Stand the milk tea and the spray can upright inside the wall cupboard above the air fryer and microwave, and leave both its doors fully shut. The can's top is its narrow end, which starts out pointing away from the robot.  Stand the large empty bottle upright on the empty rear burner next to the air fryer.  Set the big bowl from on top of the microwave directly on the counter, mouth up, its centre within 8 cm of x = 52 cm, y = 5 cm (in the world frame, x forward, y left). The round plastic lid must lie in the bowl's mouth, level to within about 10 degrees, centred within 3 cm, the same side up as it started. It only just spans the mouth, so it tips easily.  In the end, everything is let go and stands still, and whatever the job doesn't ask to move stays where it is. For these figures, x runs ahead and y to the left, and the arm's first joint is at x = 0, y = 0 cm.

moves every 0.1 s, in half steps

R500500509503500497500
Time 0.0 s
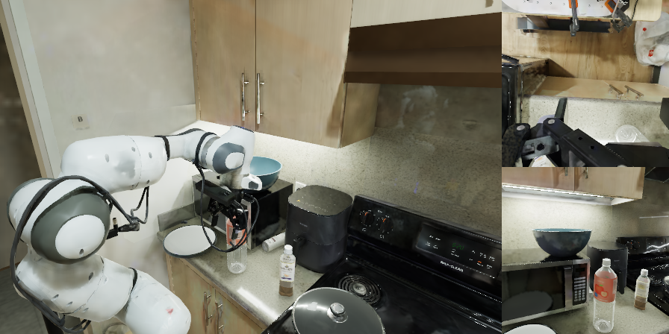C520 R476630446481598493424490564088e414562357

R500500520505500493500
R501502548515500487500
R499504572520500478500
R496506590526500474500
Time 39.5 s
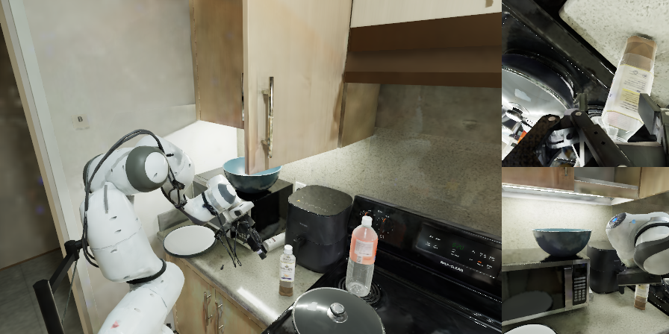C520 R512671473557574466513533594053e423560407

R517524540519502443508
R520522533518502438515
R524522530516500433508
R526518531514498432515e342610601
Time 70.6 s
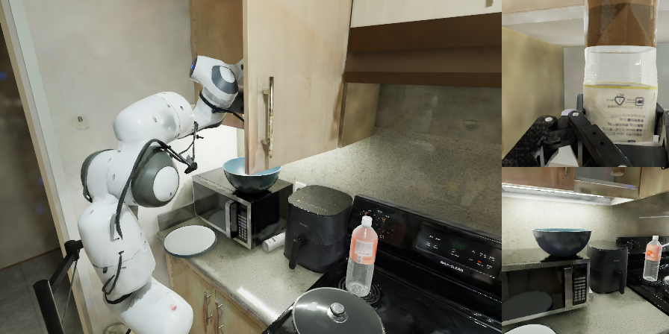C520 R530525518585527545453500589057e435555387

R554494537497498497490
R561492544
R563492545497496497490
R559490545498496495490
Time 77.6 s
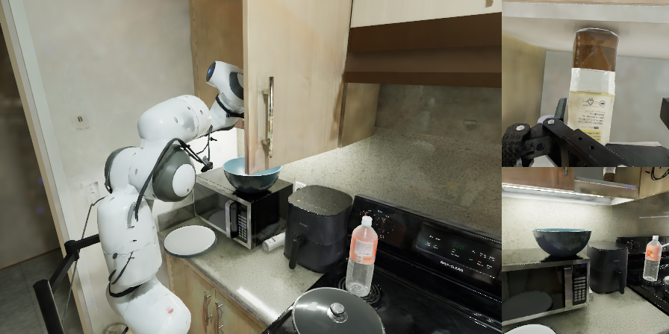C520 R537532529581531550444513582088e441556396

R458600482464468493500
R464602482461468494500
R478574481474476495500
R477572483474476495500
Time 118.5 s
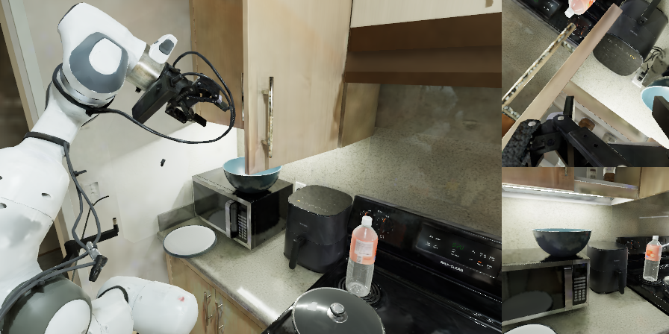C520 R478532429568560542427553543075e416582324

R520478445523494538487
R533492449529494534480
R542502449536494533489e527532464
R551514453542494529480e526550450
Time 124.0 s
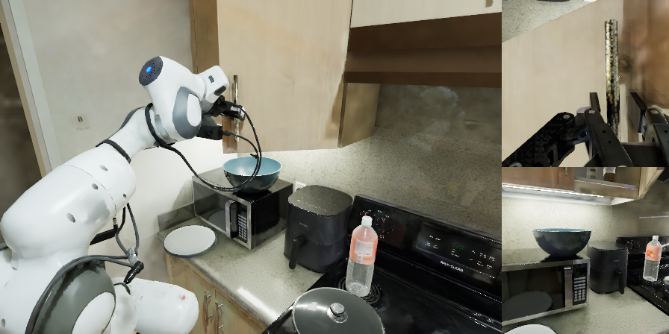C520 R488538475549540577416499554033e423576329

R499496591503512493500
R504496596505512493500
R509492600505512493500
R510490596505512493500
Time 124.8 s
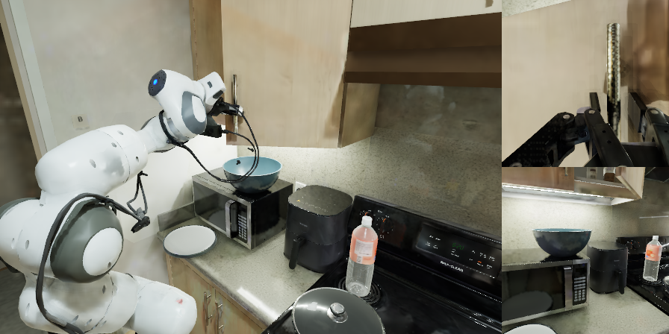C520 R488540500554533577418499558033e421564348

R530486607505510493500e496458609
R529486602505510493500
R535486605505510493510
R538486606505508493510
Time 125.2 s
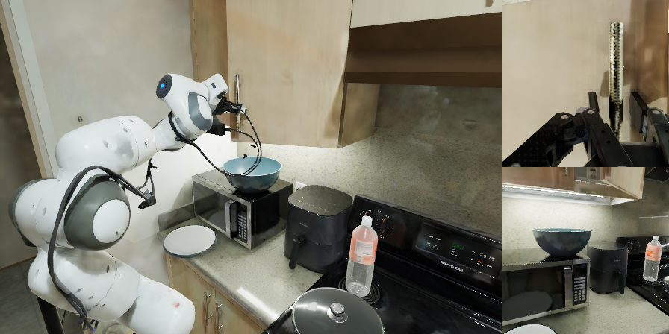C520 R490539513557530577420500559039e420560360

R541486601505508493508
R545486603505508493508
R549486607507508494508
R548486600506508496505
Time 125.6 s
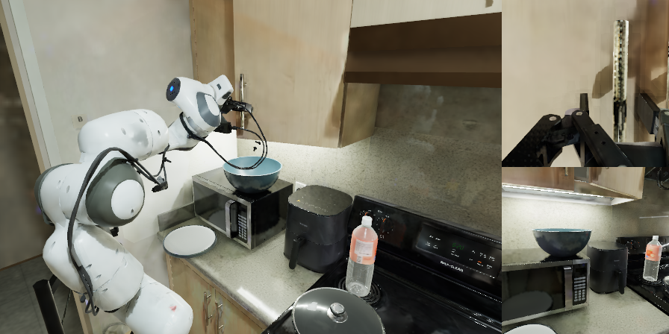C520 R495539525559526576421500561051e423557372

R553488602506506496505
R557486604506506496505
R551486588506506496500
R553486584506508496500
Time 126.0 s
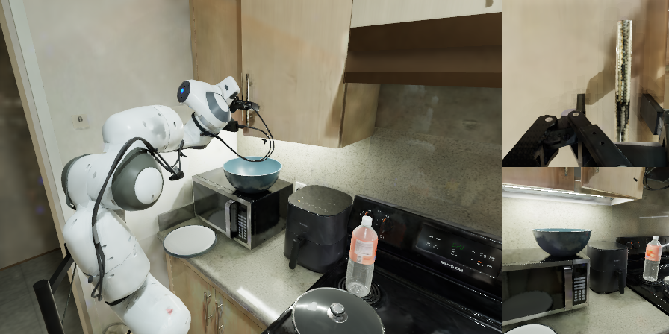C520 R501540537561524576422500563056e429555383

R550486576506508496500
R545486566505508498500
R543486556503512497500
R540486548503514499500
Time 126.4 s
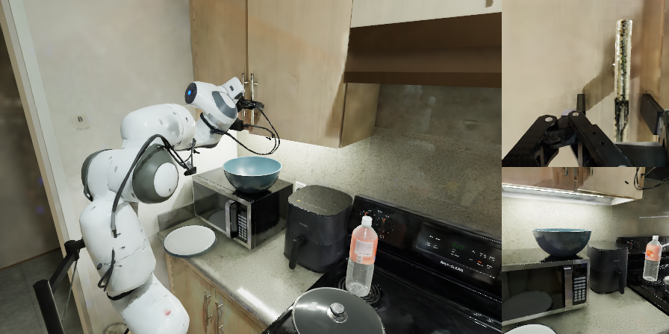C520 R506539545563522575423501564056e434555391

R537486540503514499500
R532488532502514501500
R533488525502512501500
R532490523502512501500
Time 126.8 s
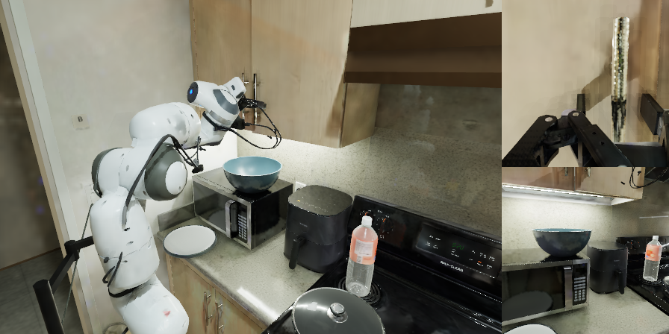C520 R508539548565521573426500567056e437556395

R530490522502514501500
R529492519500512500500
R527492518500512500500
R528492517500512500500
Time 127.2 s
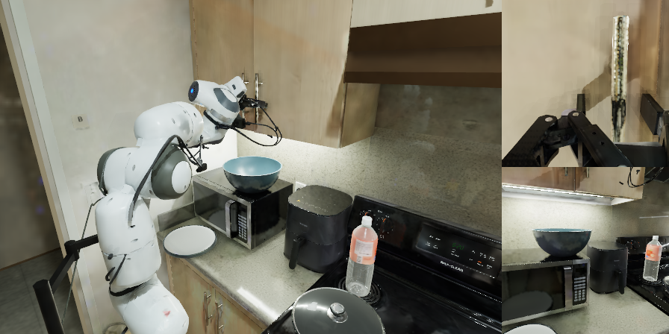C520 R510539550567522571427500569056e439556397

R525492513503510499500
R522492510503508499500
R518494508502508501500
R517494505500508500500
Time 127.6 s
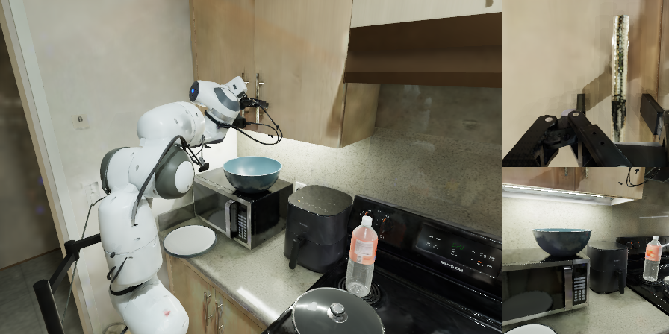C520 R511539551568521570428500570056e440557399

R515494505500508500500
R515494505500506500500
R514494504
R512496503
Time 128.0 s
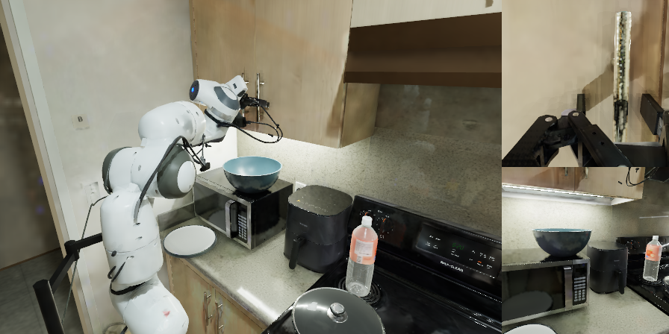C520 R512538552570521569430500571056e440557399

R508498501
R504500502
R504500502
R504500502
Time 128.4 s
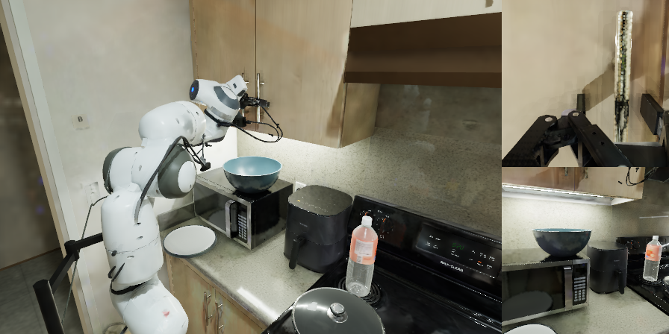C520 R512538552570521568430501572056e440557400

R504500502
R504500502
R504500502
R504500502
R504500502
R504500502
R504500502
R498498495
R490496487
R472494468501502503500
R456494452499502506500
R441506435496504514500
R430522421493506521500
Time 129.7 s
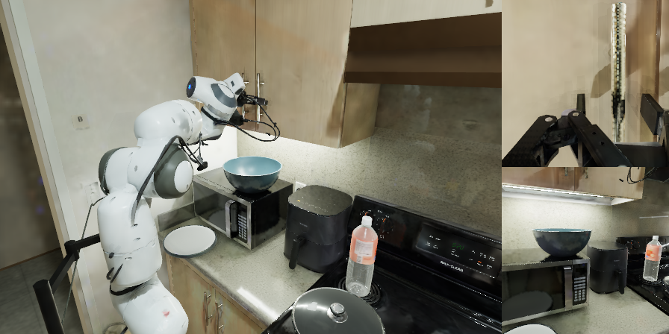C520 R509536549570523568431497572056e438557398

R434548421488510532500
R442566424486512537500
R455584432484512546500
R465594441483512549500
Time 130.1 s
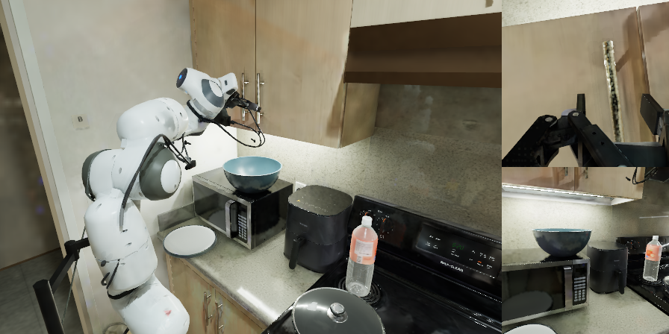C520 R503542542569539561438487578056e433556393

R474598449481512553500
R477598453483512554500
R480594461485512554500
R480588467485512554500
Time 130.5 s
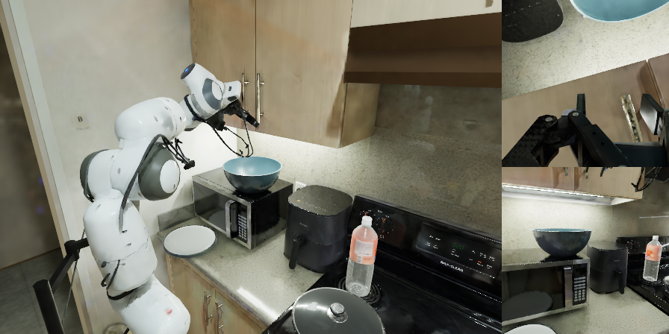C520 R502557536561560551451478584056e433556393

R482588477487512555500
R482590486487512555500
R485592494488512556500
R486594498488512558500
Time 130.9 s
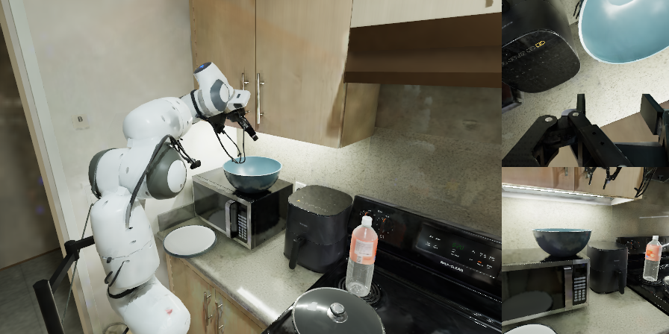C520 R501570533547578542464474590056e436556396

R488594503490514559492
R489594506490514559492
R489590510490514557490
R489582510490512552500
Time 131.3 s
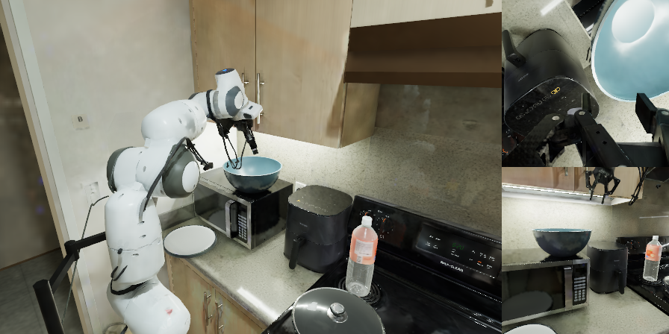C520 R502585532527590533480472594046e443558402

R487564510494510543500
R488550508495508537500
R485540504497508531500
R483532504497506527500
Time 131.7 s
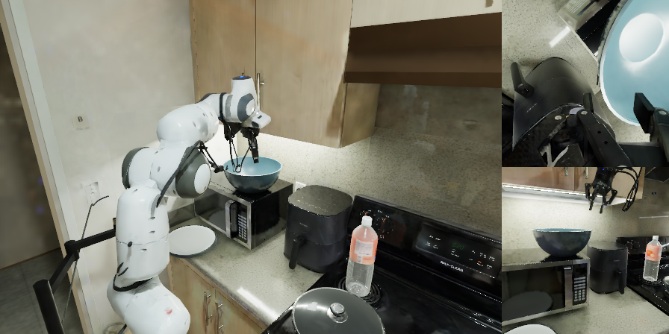C520 R503594534514595528490473596044e448560407

R484526502498504525500
R482520501499504522500
R482514501500504520500
R483514499499502517500
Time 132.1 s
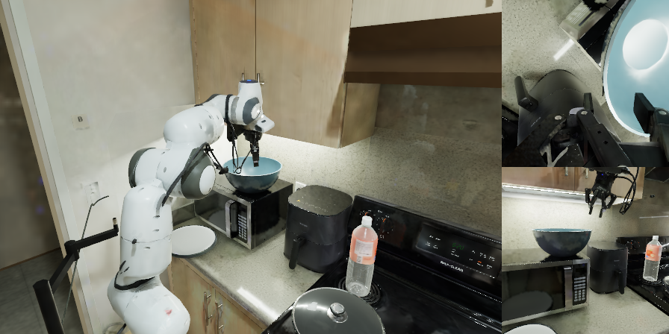C520 R504598534507596526494474596044e450561410

R483514499499502517500
R483514499499502517500
R483510499500502515500
R483506499501500513500
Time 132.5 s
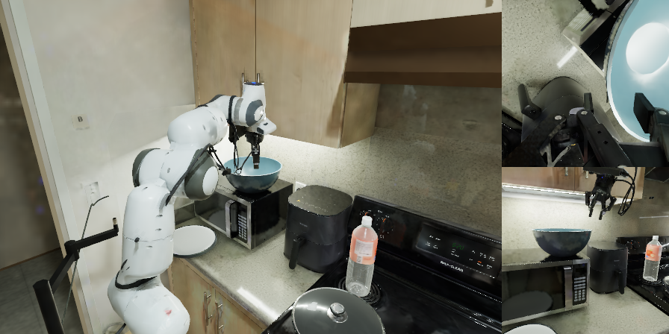C520 R504600534503597525497475597044e452562411

R481500498502500510500
R481496498503500508500
R481494498503500508500
R481494498503500508500
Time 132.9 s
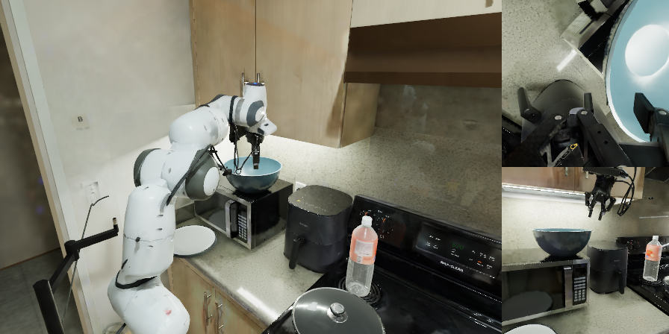C520 R503601535501597525498475597044e452562412

R484496497
R487498494
R490498493
R492498492
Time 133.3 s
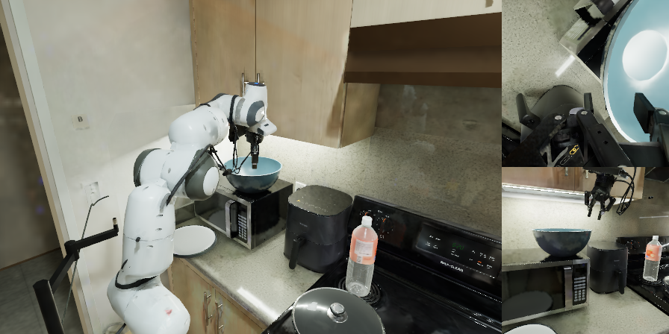C520 R502600535499597526499474597044e452562411

R496500494
R498502495
R500504496
R500506496
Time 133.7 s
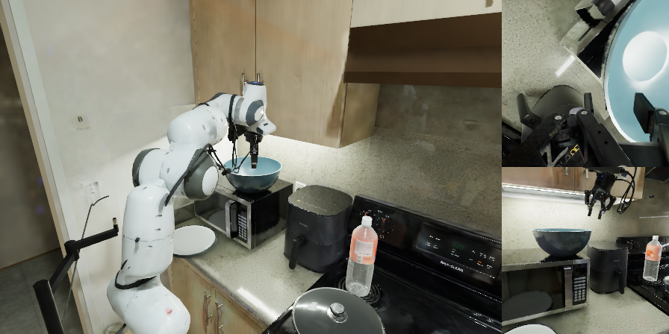C520 R501600534499597526499474597044e452562411

R501504498
hold
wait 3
R503506503
R502512505
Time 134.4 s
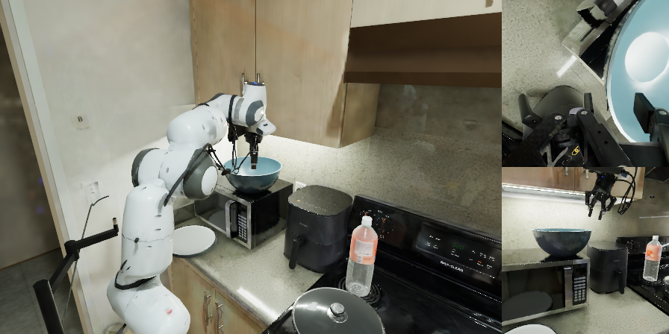C520 R501601534499597525499475597044e451562411

R502530510
R503544514
R502564521
R500576524
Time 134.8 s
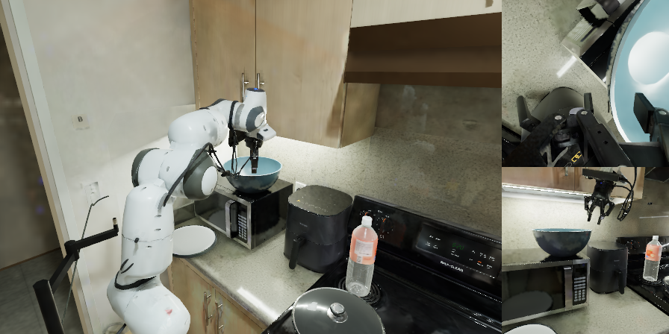C520 R501607535499597525499475597044e451562411

R500578526
R500574526
R500560526
R500550524
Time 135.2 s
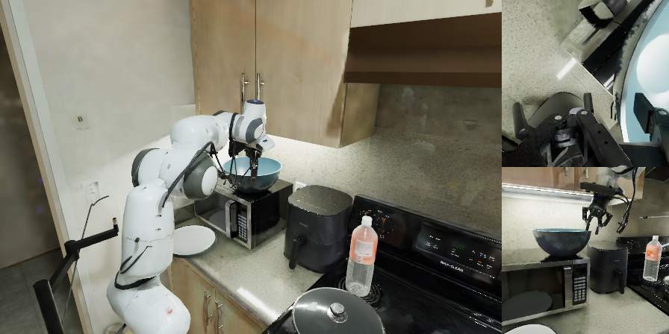C520 R501617537499597525499475597044e451562411

R501534522
R503522519
R504512517
R502506516
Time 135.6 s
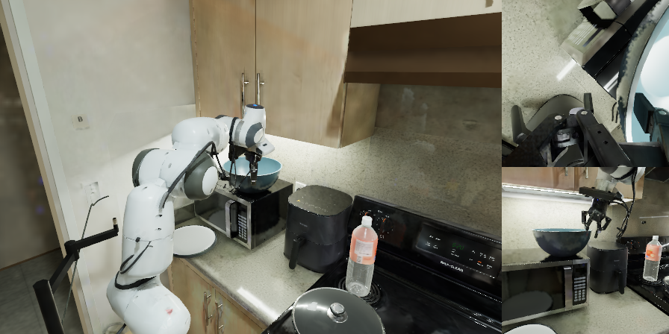C520 R501621538499597525499475597044e452562411

R502504516
R502502516
R503502514501498498460
R503502512501498498460
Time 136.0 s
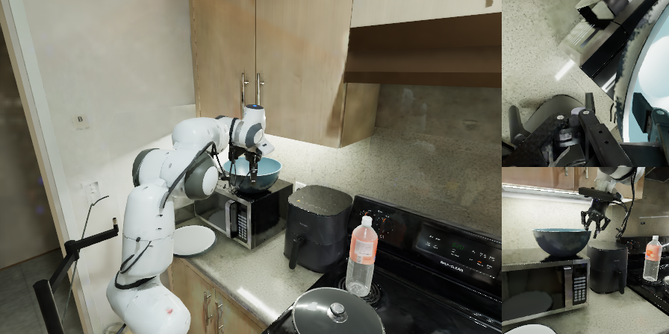C520 R501621539499597526499474597037e452562412

R505500509500498500460
R504498506498500499469
R505496504498500499478
R502498501498500499488
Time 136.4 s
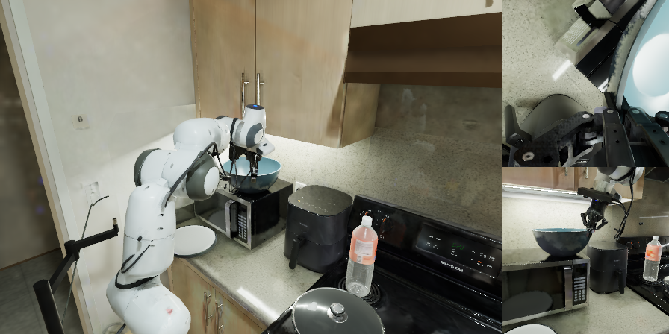C520 R501621540499596527498473596006e452563413

R500502496498500499494
R498504495496500500495
R498504495497500501495
R498504495
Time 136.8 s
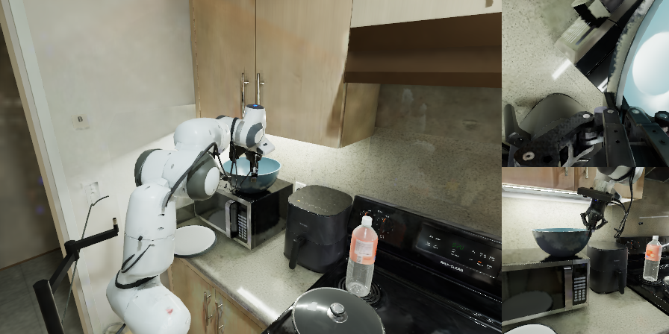C520 R502620540499596527498473596005e452563413

R498504495
R498504495
R498504495
R499496493
R497490492
R499472488
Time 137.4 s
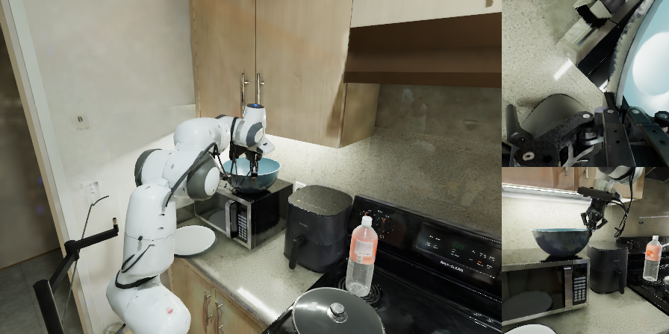C520 R501620540499597526498474597005e452563413

R499454487
R501448487
R504444491
R505452498505502498495
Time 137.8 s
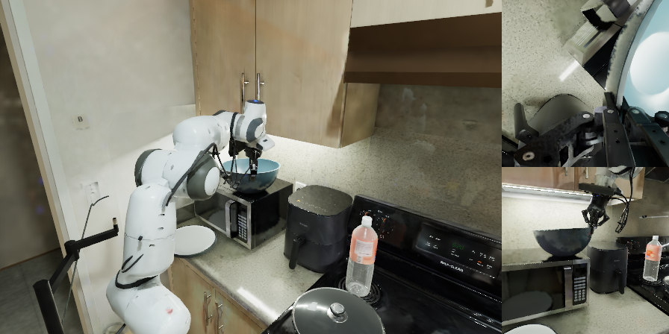C520 R501617537498597522497477597005e452563413

R506460501506502496495
R507466505508502497495
R506470507508502497495
R503472508510502498495
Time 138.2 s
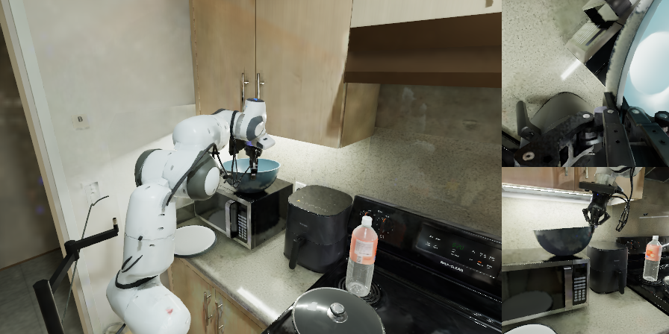C520 R501616537498598522497478598005e452563413

R503470508510502498495
R503474508509502500495
R502480505507502499495
R500488504506502501495
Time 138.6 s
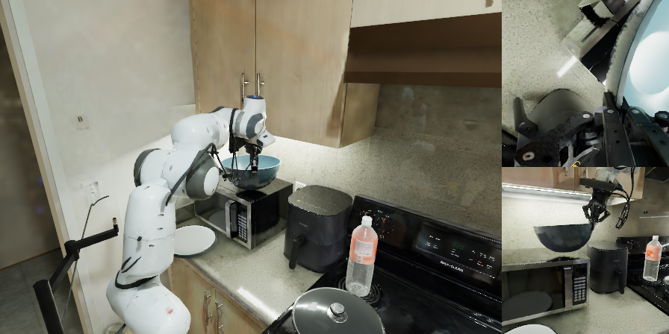C520 R502612537500597524497476597005e452563412

R498496504
R497502503
R496506500
R496508498
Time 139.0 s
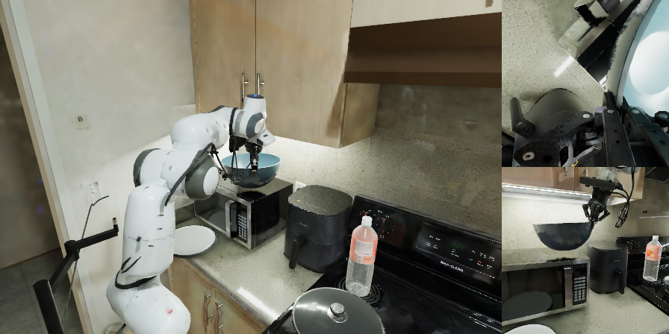C520 R502612538500597526498474597005e452563412

R496506498
R499504497
hold
hold
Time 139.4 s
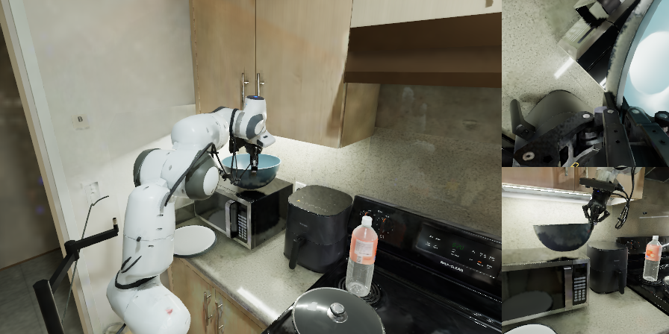C520 R501612538499597526498474597005e452562412

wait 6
R502498490500498500495
R503494477500494500495
R508484451503488499495
R511474426503480499495
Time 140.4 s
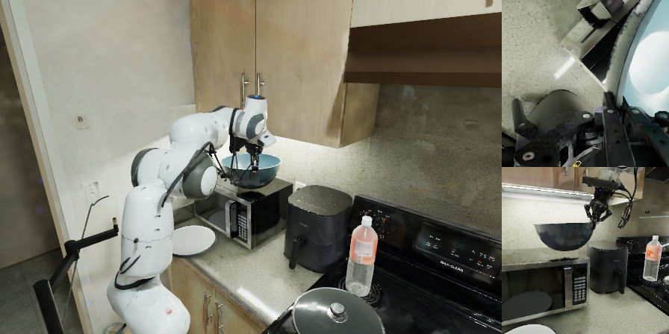C520 R502611535498596527496473596005e451561409

R511474426503480499495
R509472414503478497495
R506474407503476499495
R505474399503472499495
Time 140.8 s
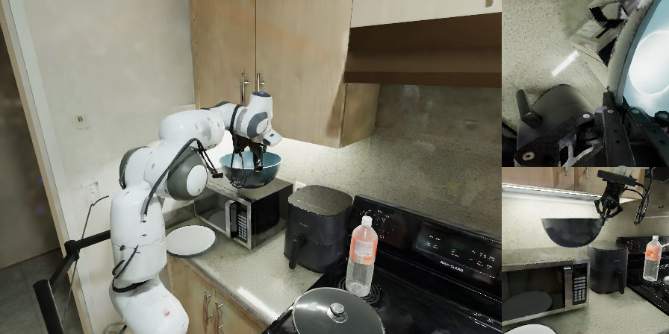C520 R505607524496596529487471595005e446558402

R502480416500478500495
R503478414500476500495
R503478414500474500495
R504476406502472501495
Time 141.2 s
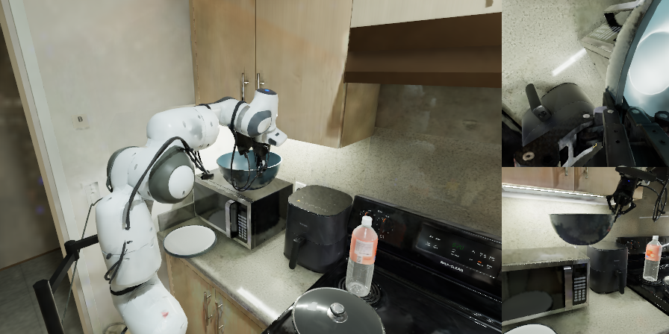C520 R506603512494595530477469593005e442556395

R503480423502478501495
R505484419502476501495
R506486415502472501495
R506490417502472501495
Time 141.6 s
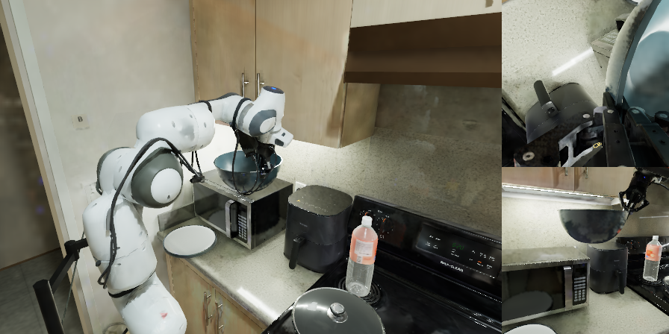C520 R508601501491595531468468589005e438555389

R513498412502470501495
R514506408502466501495
R511508426501472503495
R513522429501470503495
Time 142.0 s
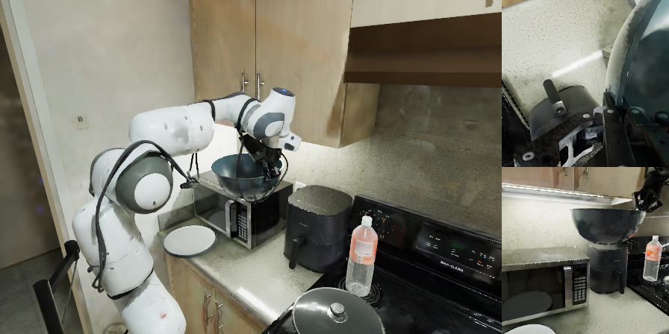C520 R512602489488594531457467584005e435555385

R516534433501468503495
R512530448499472502495
R515542452499472502495
R517552455499472502495
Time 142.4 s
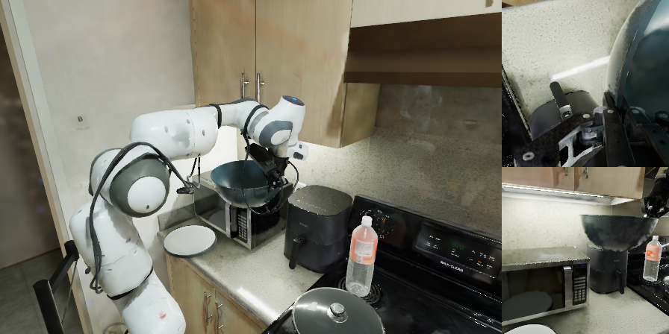C520 R515608481484594529448467578005e435555383

R514548463499474502495
R518560469499474502495
R524568476499474502495
R528572482497476501495
